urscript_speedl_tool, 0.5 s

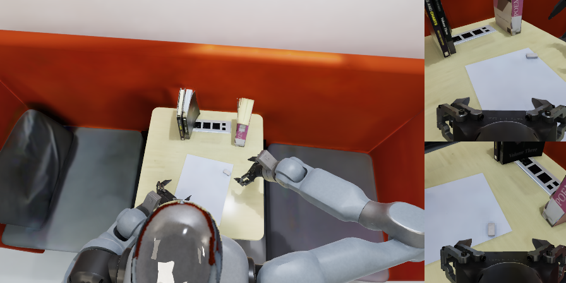R 141 1133 421, -45 83 34, 59 -1 81, 102. L -106 1157 348, 46 65 61, 79 1 -62, 103. Camera 1220, 2 90 44, 100 -2 0

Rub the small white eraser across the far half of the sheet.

speedl(in_tool([-0.003, 0.002, -0.011, 0.00, 0.00, 0.00]), a=5) # right
rq_move(0) # right
speedl(in_tool([-0.002, -0.004, -0.008, 0.00, -0.01, -0.01]), a=5) # left
rq_move(0) # left
